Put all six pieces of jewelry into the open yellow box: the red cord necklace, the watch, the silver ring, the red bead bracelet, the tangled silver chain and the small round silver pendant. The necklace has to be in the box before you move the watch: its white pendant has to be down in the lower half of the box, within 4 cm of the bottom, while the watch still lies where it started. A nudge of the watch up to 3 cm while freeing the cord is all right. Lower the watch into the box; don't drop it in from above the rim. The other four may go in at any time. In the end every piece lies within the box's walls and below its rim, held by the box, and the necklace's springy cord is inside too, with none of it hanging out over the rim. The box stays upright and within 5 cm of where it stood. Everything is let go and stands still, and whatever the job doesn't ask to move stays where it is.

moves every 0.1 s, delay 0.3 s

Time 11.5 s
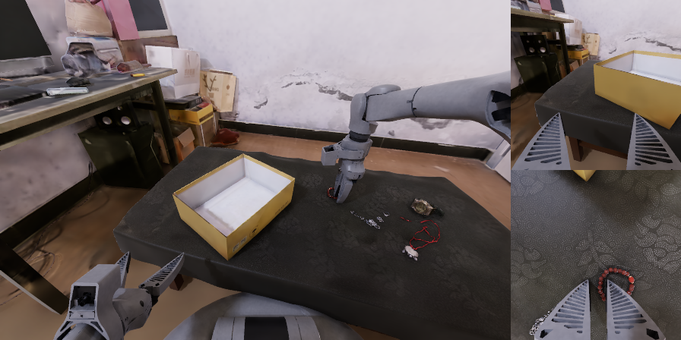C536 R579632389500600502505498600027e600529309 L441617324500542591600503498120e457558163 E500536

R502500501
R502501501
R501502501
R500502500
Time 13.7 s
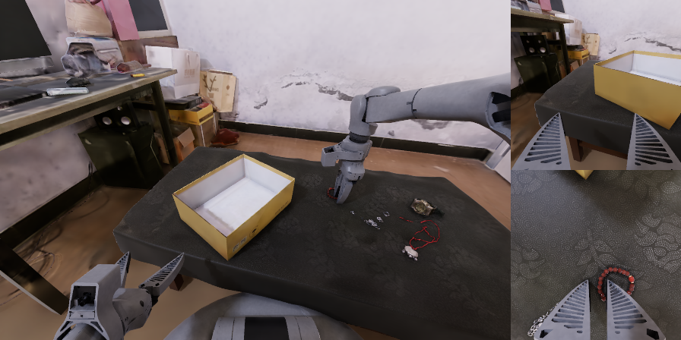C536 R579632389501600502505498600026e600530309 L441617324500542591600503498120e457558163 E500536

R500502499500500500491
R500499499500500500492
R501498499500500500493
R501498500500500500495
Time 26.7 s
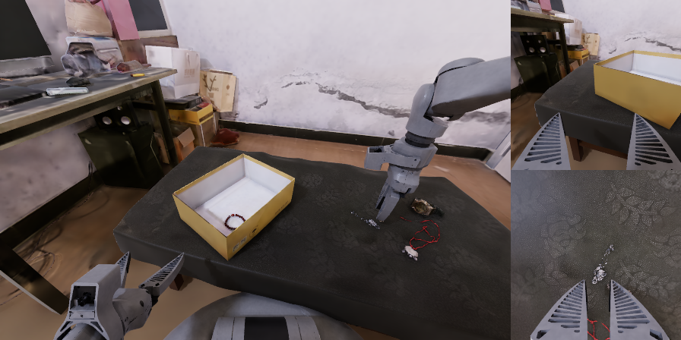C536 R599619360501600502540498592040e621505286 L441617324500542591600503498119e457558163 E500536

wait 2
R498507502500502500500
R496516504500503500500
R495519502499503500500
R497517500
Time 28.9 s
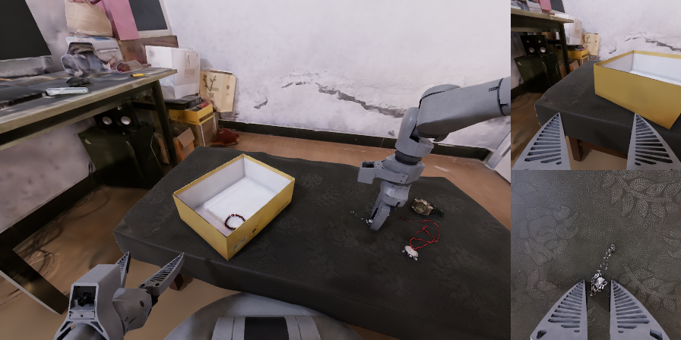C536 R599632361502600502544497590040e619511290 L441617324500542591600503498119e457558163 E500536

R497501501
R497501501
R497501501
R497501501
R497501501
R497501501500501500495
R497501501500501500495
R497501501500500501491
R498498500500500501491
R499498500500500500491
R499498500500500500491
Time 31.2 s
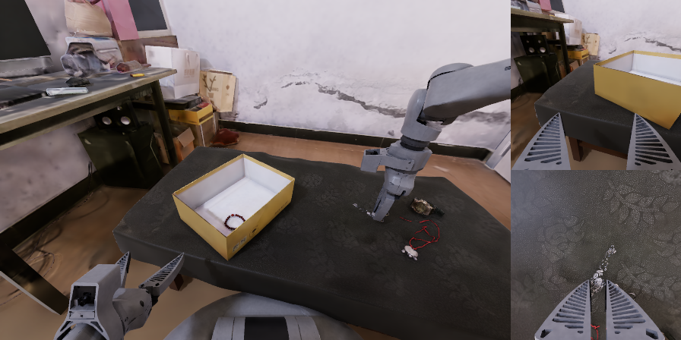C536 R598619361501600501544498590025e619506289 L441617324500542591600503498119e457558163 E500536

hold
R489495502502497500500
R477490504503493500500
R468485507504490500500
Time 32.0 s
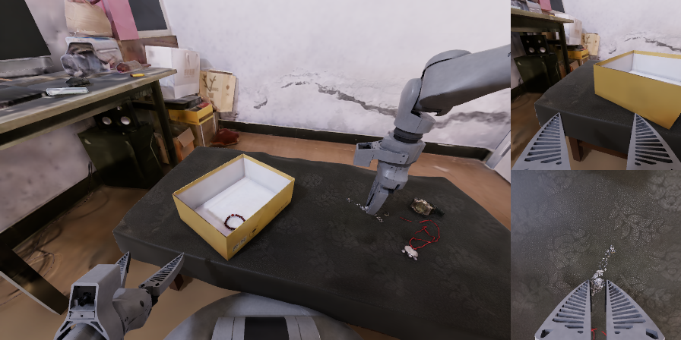C536 R588615362502600506533494594025e618502289 L441617324500542591600503498119e457558163 E500536

R466485507503489500500e493497506
R468489504503490500500
R466489505503489500500
R466487505503489500500
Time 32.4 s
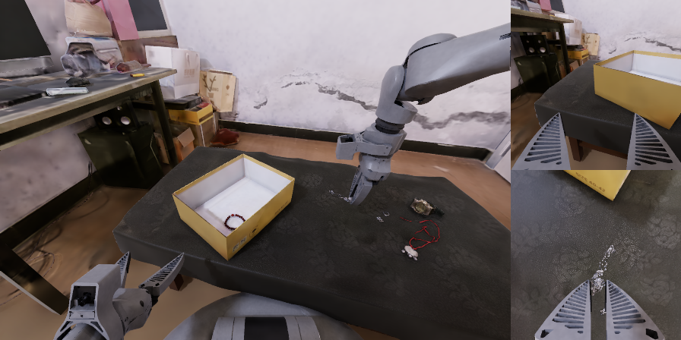C536 R575608365502599512519488598025e614499291 L441617324500542591600503498119e457558163 E500536

R466486506504489499500
R464486506504489499500
R465487507504489500500
R465489507503489500500e489500509
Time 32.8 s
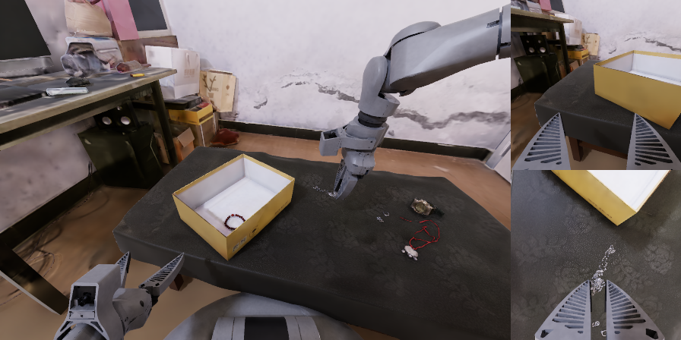C536 R562604367501599516505484599024e610496294 L441617324500542591600503498119e457558163 E500536

R463489507503488500500e488502511
R466494503502489500500
R465495504502489500500
R462495505503488500500
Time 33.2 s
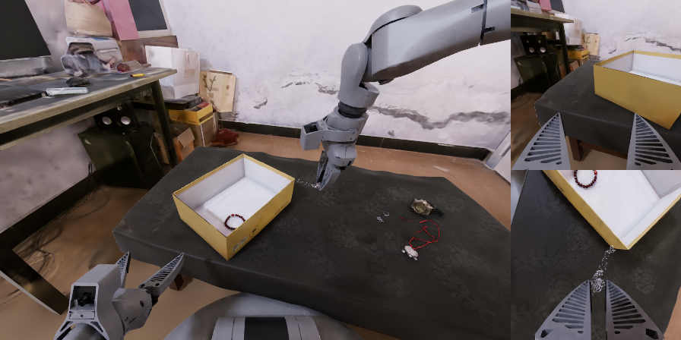C536 R549598370499598521490479597024e605494297 L441617324500542591600503498119e457558163 E500536

R463495505503489500500
R463496505502489499500
R462497506502488499500
R463498505502488500500e484507512
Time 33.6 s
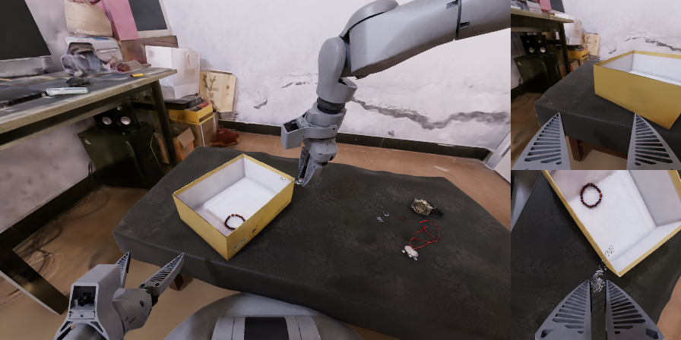C536 R535596372496597524475475594024e599493301 L441617324500542591600503498119e457558163 E500536

R463499504501488500500e484510513
R462502503501488500500
R463503503501489499500
R462502504501489499500
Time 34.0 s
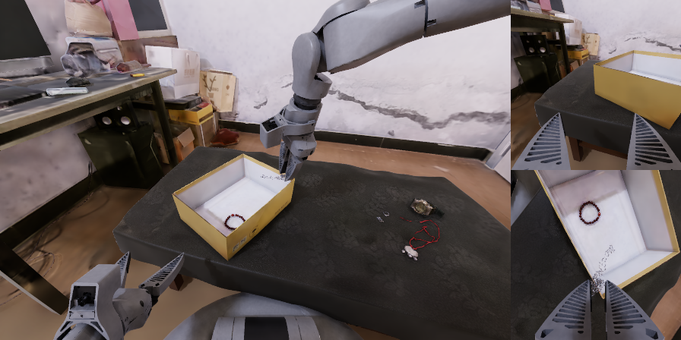C536 R521593375493596527460473588024e592493306 L441617324500542591600503498119e457558163 E500536

R461501504501488500500
R462501503501488500500
R463506503501489499500
R462511504501489499500e477519512
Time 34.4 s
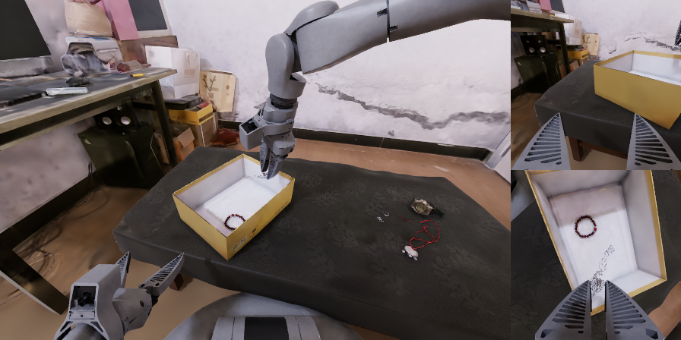C536 R507593377490596528447471580024e583496310 L441617324500542591600503498119e457558163 E500536

R464512502500489500500e478521511
R472524500498491500500
R477531500498493499500
R480532499498494499500
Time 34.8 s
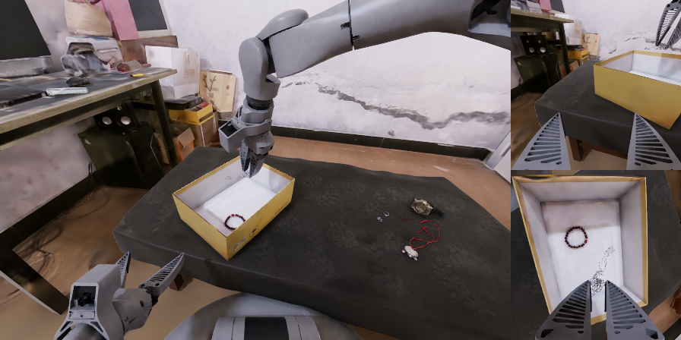C536 R494596380488595528435471570024e575501314 L441617324500542591600503498119e457558163 E500536

R488535498497496499500
R494538498497498499500
R497536497497499499500
R497524497
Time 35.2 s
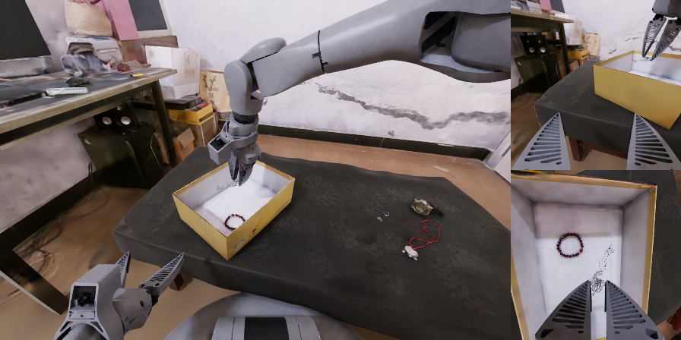C536 R487607381487596525429473566024e568508317 L441617324500542591600503498119e457558163 E500536

R498519498498500500500
R498519499
R498519498498499499500
R498516498
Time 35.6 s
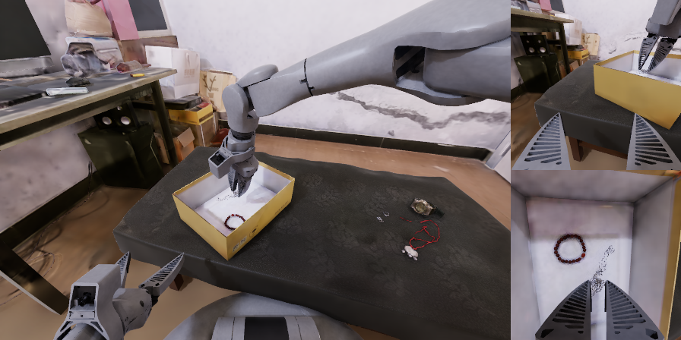C536 R487617381488597523429476566024e565515318 L441617324500542591600503498119e457558163 E500536

R499513498
R499511498
R498509498e499511501
R499508499499500500500e499511501
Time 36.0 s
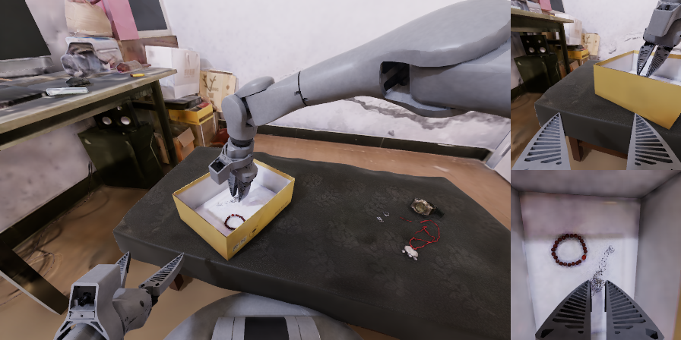C536 R487623380490597521428478566024e563519319 L441617324500542591600503498119e457558163 E500536

R499508498
R498507499
R498507498
R498505499
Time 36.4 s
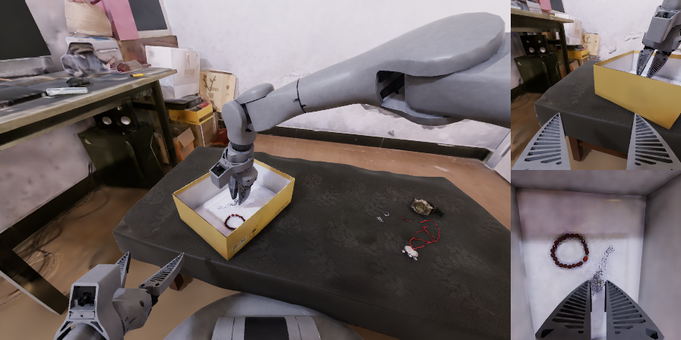C536 R487625380490597521428478566024e563521319 L441617324500542591600503498119e457558163 E500536

R499503499499500500519
R499502500499500500519
R499502499499500500512
R498502498
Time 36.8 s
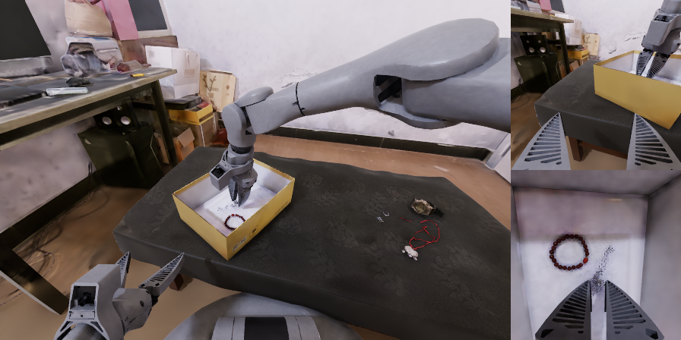C536 R487627380490597521429479567030e563522319 L441617324500542591600503498119e457558163 E500536

R498502498
R499501499
hold
hold
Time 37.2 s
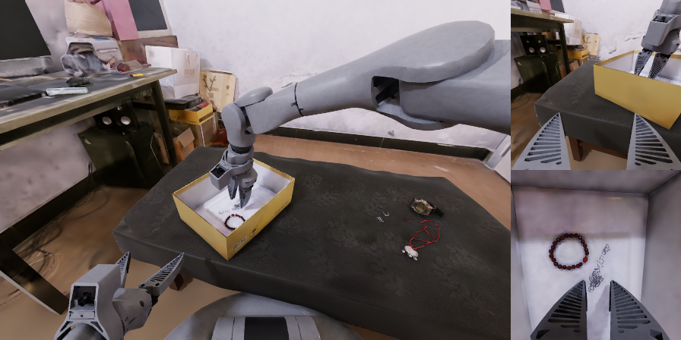C536 R487627380490597520428479567041e562523319 L441617324500542591600503498119e457558163 E500536

hold
hold
hold
hold
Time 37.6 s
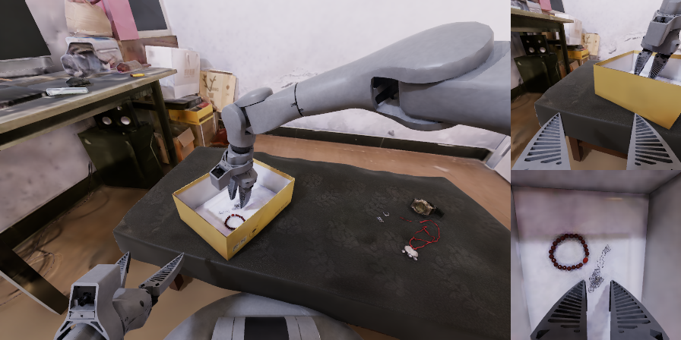C536 R487627380490598520428479567041e562523319 L441617324500542591600503498119e457558163 E500536

hold
hold
hold
hold
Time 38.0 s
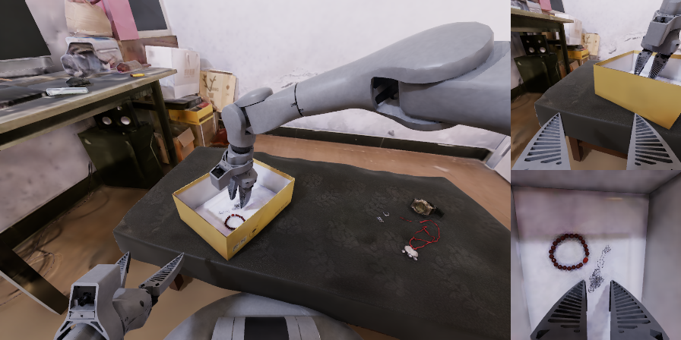C536 R487627380490598520428479567041e562523319 L441617324500542591600503498119e457558163 E500536

hold
hold
hold
hold
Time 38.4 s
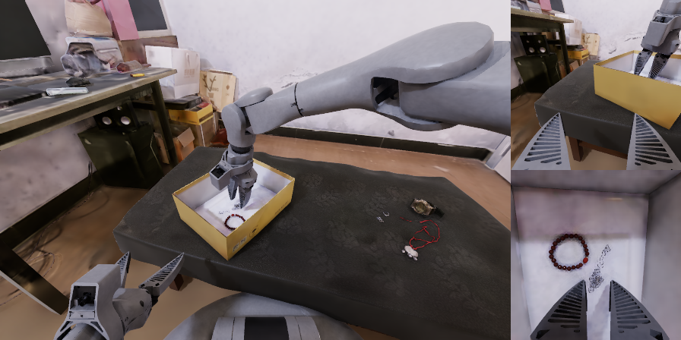C536 R486627380490598520428479567041e563523319 L441617324500542591600503498119e457558163 E500536

hold
R499488500501500501500
R499477500502500501500
R501460502504500502500
R502450503504500502500
R506445504504501502500
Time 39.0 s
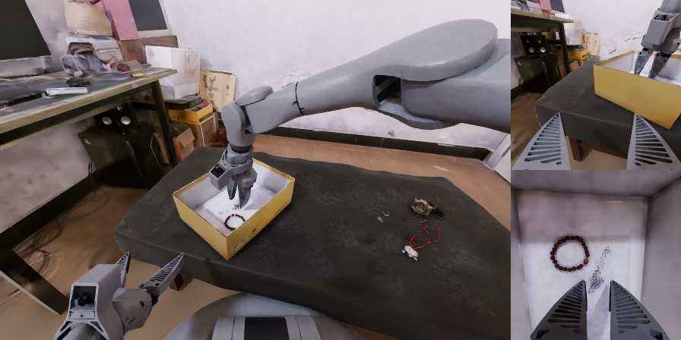C536 R486624379489597520428478566041e564520319 L441617324500542591600503498119e457558163 E500536

R510446503505501501500
R524455502504501500495
R535462501502501500495e534478490
R541477501501502499493e534486490
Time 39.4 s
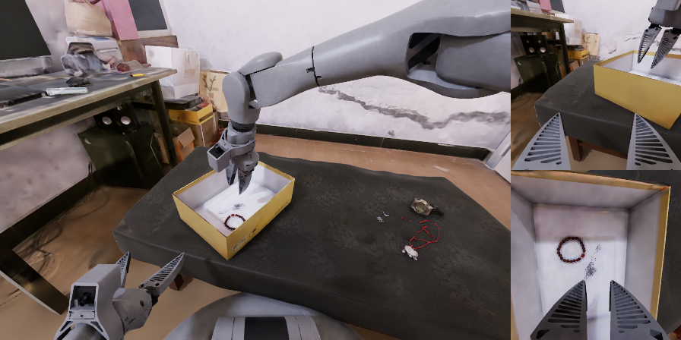C536 R487605379487596525428473565041e571509317 L441617324500542591600503498119e457558163 E500536

R540488502
R536495501500500498500
R535496501
R538498500500501498500
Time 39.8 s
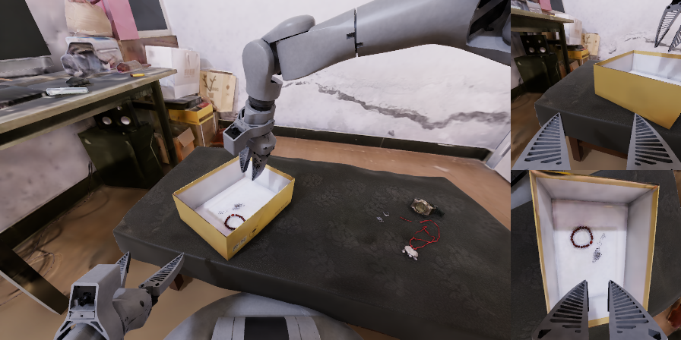C536 R501595378488596526429473565033e581502313 L441617324500542591600503498119e457558163 E500536

R536499500
R536500500500500498500
R538501500499500498500
R535500500499501498500
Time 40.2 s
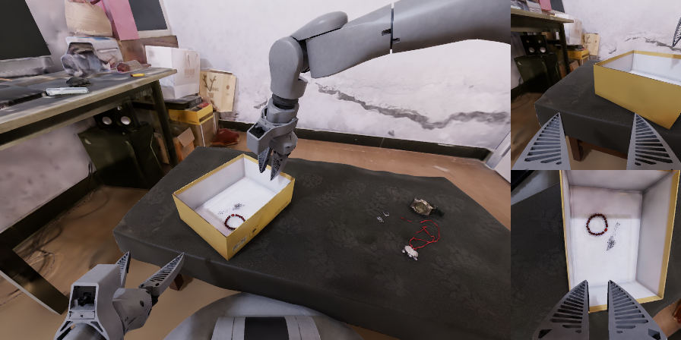C536 R515595378490596525429475566033e591501309 L441617324500542591600503498119e457558163 E500536

R535501500499501498500e517494488
R537503499e518495487
R532501500500500499500
R533502500499500499500
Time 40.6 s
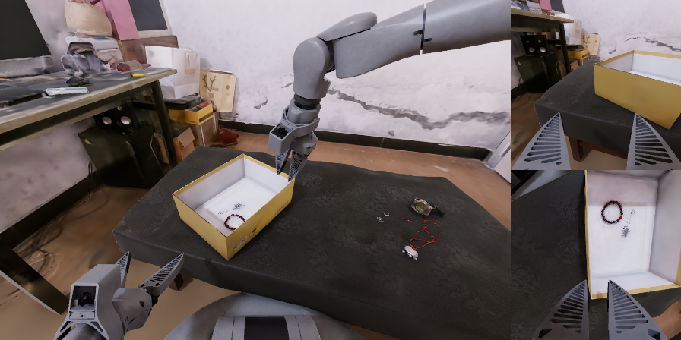C536 R529597377493597523429479567033e599501305 L441617324500542591600503498119e457558163 E500536

R536504499
R535504500499501499500
R534505499498501499500
R537506500498500499500
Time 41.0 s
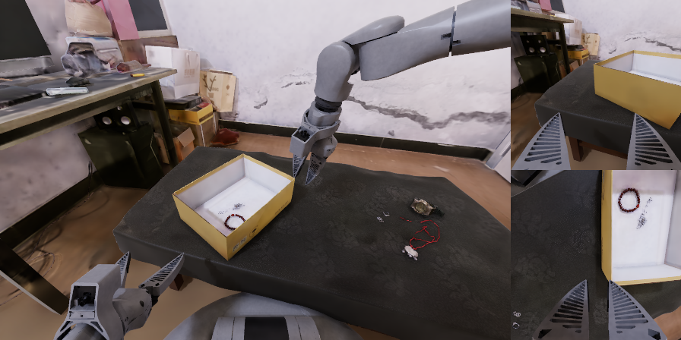C536 R542598376494598521428481567033e606501301 L441617324500542591600503498119e457558163 E500536

R535506500498500499500e511499489
R535507499e510498490
R533505500499501499500
R532505501498501499500
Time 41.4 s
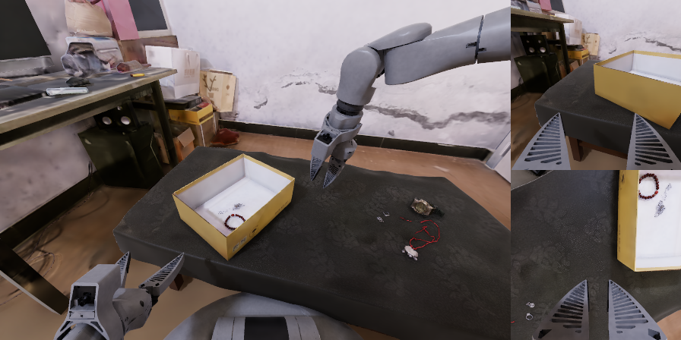C536 R556602375496598518428485568033e611503297 L441617324500542591600503498119e457558163 E500536

R534508500
R537512498498500499500
R534511498497500500500
R534511498497501500500
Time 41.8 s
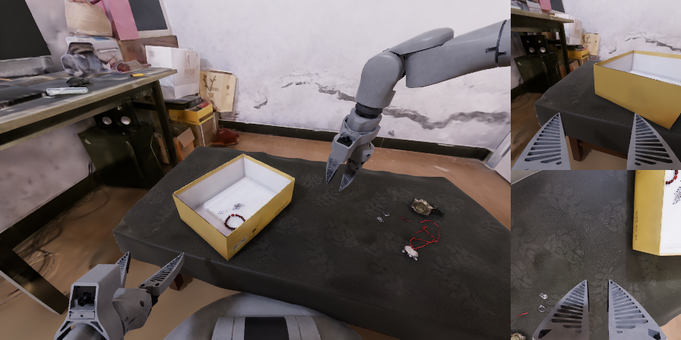C536 R568604375497599516428487568033e615504293 L441617324500542591600503498119e457558163 E500536

R537513497497501499500e505504496
R535512497e503502497
R532509499498500499500
R534508500498500499500
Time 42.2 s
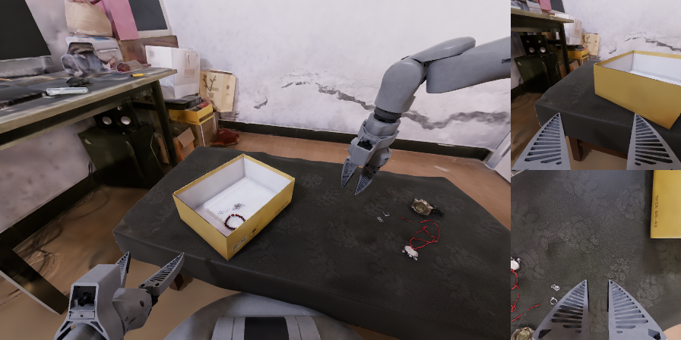C536 R582609374497599511429490569033e618507291 L441617324500542591600503498119e457558163 E500536

R535511498497500499500
R535513496497500499500
R536513496497501499500
R533512496497501499500
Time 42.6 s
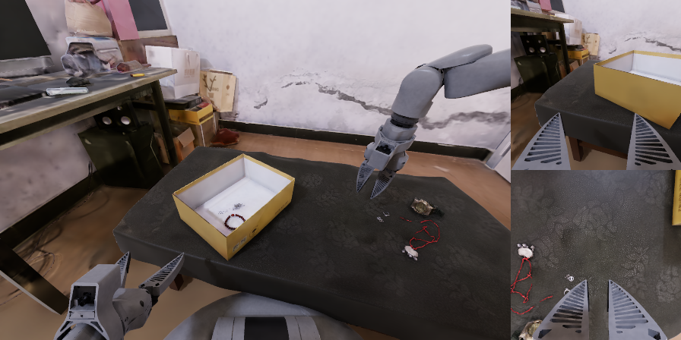C536 R594612374497600509428492569033e619510291 L441617324500542591600503498119e457558163 E500536

R521509497
R517507497
R517506498499500500500e497499504
R517506498e496499505
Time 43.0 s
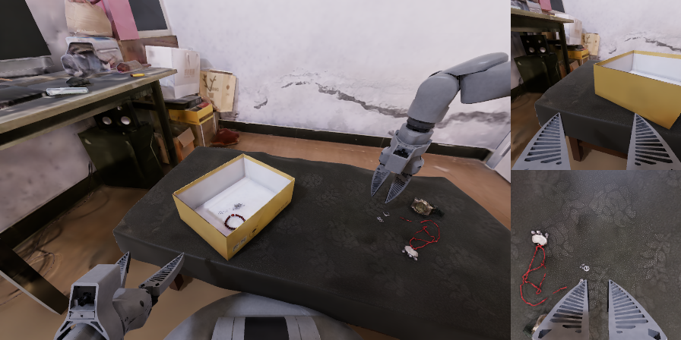C536 R606616373498600505429495570033e619513291 L441617324500542591600503498119e457558163 E500536

R512502501499500499500
R509502500
R508504498
R506503499
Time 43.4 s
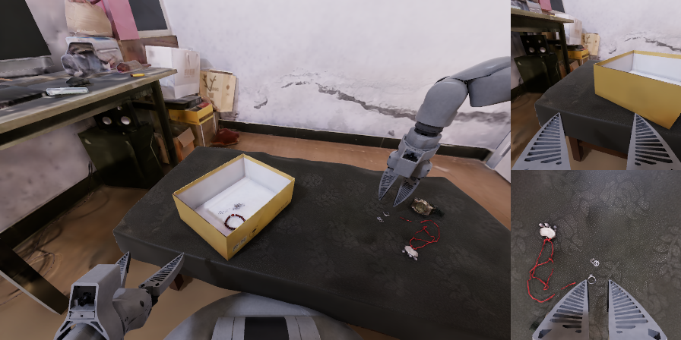C536 R612617372498600504429496570033e619514292 L441617324500542591600503498119e457558163 E500536

R506503499
R506503499499500500500
R507503499e496501505
R505502500
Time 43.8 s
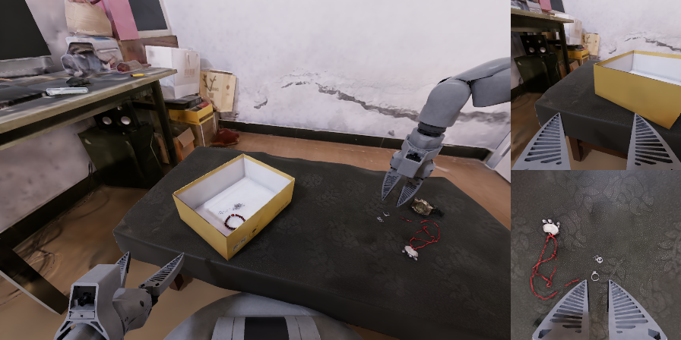C536 R614618372499600504429497570033e618515293 L441617324500542591600503498119e457558163 E500536

R502500500
hold
hold
hold
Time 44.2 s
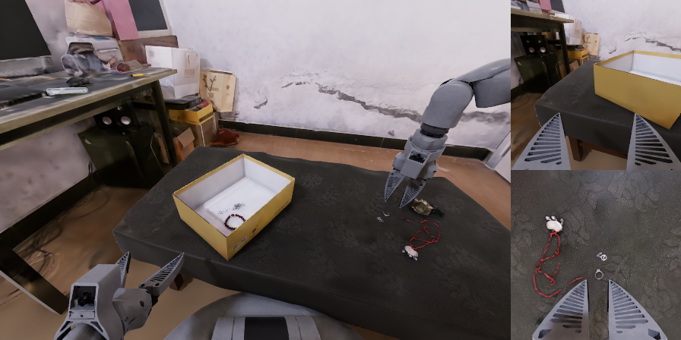C536 R616619372499600503429497570033e617515294 L441617324500542591600503498119e457558163 E500536

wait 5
R499509500500502500500
R498517500500504500500
R499521498499503500500
R500520497
R500517498499501500500
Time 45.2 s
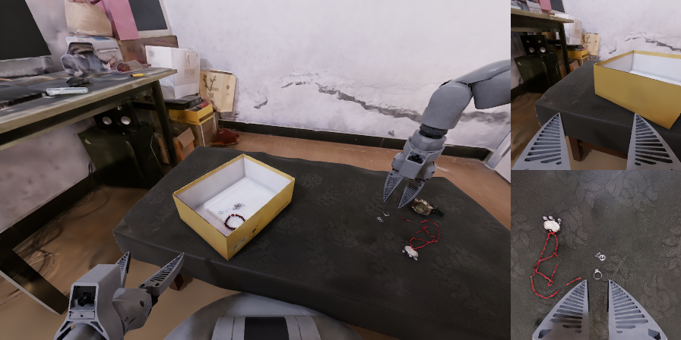C536 R615622372499600503431497572033e617516294 L441617324500542591600503498119e457558163 E500536

R501513499
R501511499500501499500
R500509499
R501507498
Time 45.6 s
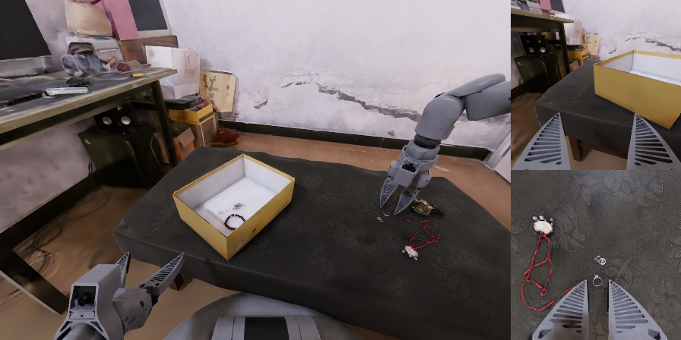C536 R615628371498600502432497573033e617518295 L441617324500542591600503498119e457558163 E500536

R503505499
R503506498
R503505499
R503504499
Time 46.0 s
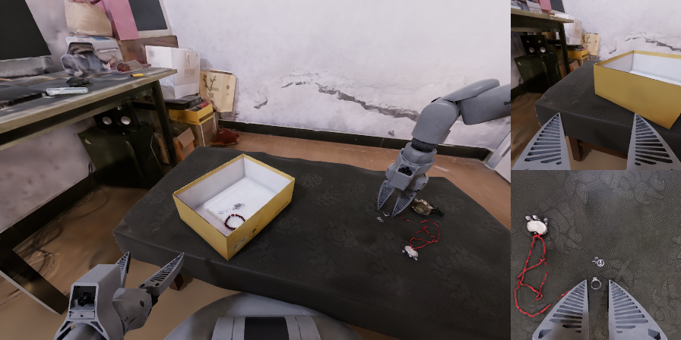C536 R614630372498600503433497574033e617519295 L441617324500542591600503498119e457558163 E500536

R503504499
R503504499
R503504499
R502504499
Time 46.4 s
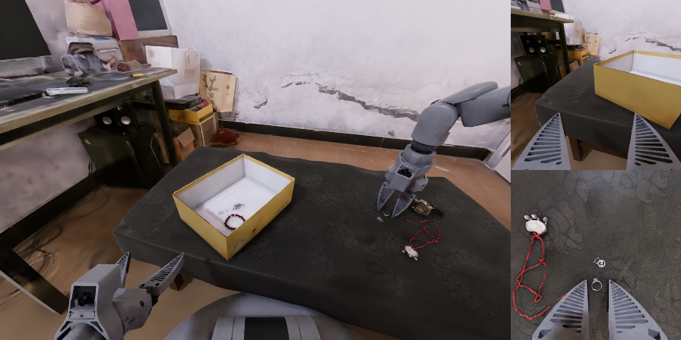C536 R614631372498600503433497574033e617520295 L441617324500542591600503498119e457558163 E500536

R502503499
R502502499
R502502499
R502502499
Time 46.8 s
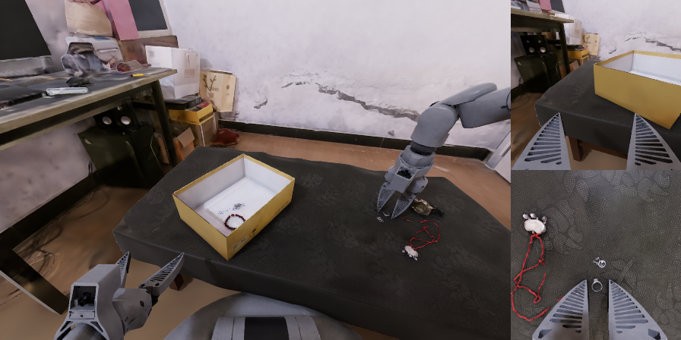C536 R615632372498600503433497574033e617520295 L441617324500542591600503498119e457558163 E500536

hold
hold
R501501500500500500495
R501501500500500500495
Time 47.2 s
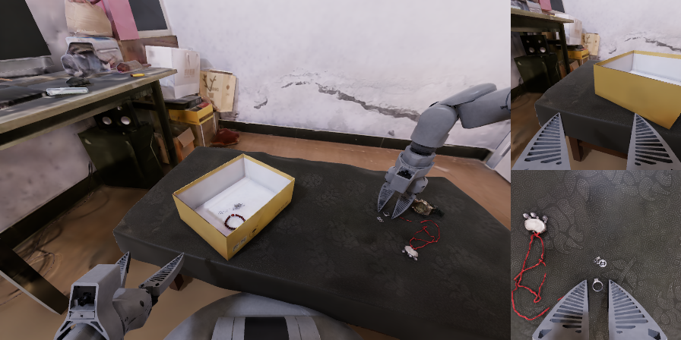C536 R615632372499600503433497574033e617520295 L441617324500542591600503498119e457558163 E500536

R500501500500500500491
R500501500500500500491
R500501501500500500491
R500501501500500500491
R499500500500500500491
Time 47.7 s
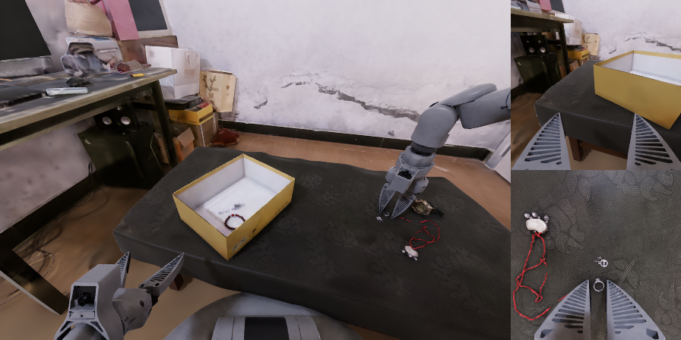C536 R615632371499600502433498574021e617520295 L441617324500542591600503498119e457558163 E500536

R499500500500500500492
R500500500500500500495
R499500500500500500495
R499492500500500500505
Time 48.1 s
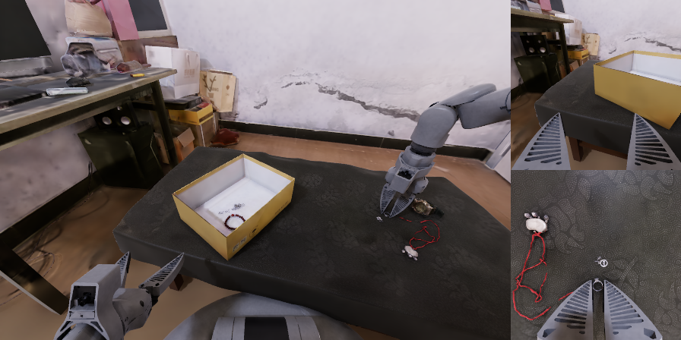C536 R615632371499600502433498574017e617520295 L441617324500542591600503498119e457558163 E500536

R500485500
R500470501
R499459500
R498471501
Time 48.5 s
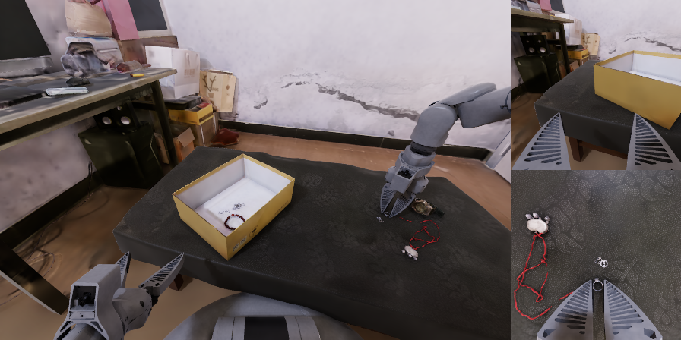C536 R615630371500600502433498574017e617519295 L441617324500542591600503498119e457558163 E500536

R499489501
R499498499
R499499498
R499499498
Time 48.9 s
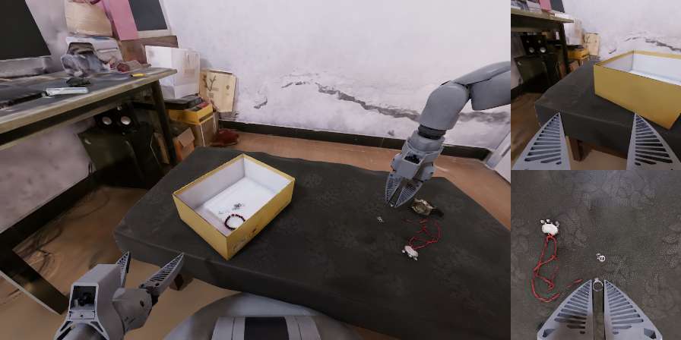C536 R615620372499600503433498574017e618515294 L441617324500542591600503498119e457558163 E500536

hold
R487495499501502501500
R476492498502503501500
R468488500503504501500
R466487500503505501500
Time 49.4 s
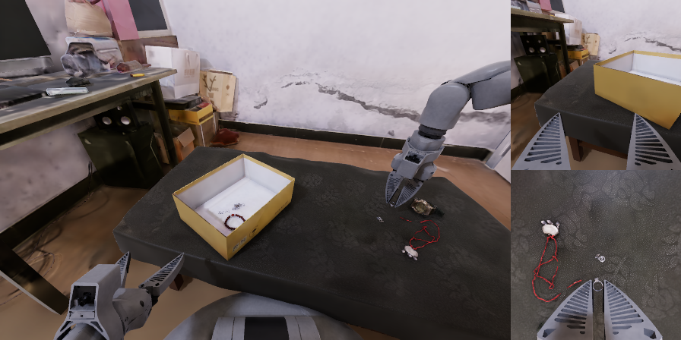C536 R613620371499600502433497574017e618513293 L441617324500542591600503498119e457558163 E500536

R468487500503504501500
R469487499503504501500
R466487499503505501500
R467488500503505501500
